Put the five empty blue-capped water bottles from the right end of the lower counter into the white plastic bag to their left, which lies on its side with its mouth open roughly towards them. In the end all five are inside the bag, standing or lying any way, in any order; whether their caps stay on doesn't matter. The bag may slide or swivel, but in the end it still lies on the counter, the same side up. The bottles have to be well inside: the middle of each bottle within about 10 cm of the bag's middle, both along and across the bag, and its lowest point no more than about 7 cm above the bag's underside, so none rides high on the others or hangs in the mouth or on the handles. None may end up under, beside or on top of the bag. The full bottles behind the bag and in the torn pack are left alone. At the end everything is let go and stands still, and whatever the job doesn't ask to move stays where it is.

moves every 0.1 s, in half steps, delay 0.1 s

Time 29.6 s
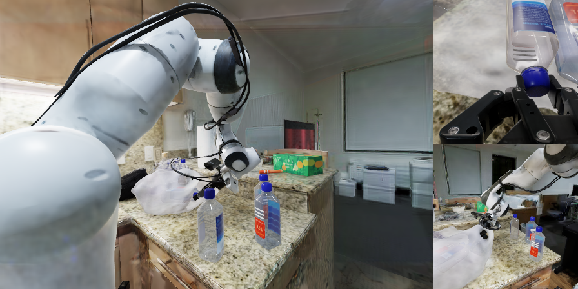C502 R472566457420557518523501597031e494455354

R493504517
R495504517503502503525
R495504517503500503525
R496504513501500503525
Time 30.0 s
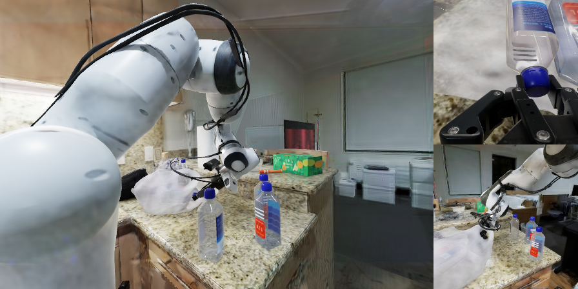C502 R471566457420557519523501597035e494455354

R500502513501500503516
R505500510501500503505
R506500506
R506500502
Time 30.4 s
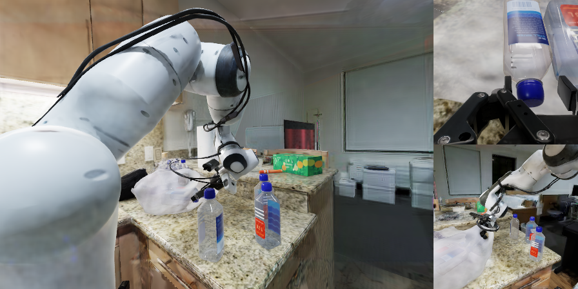C502 R470567459420556519523500597056e494457354

hold
hold
R497498495
R497498495
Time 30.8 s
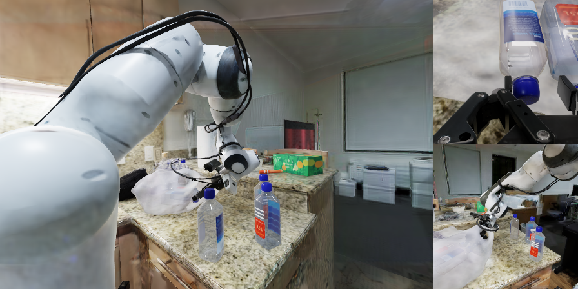C502 R471567460419556520524500597056e495457355

R500498494
R500500494
R500500494
R499498496
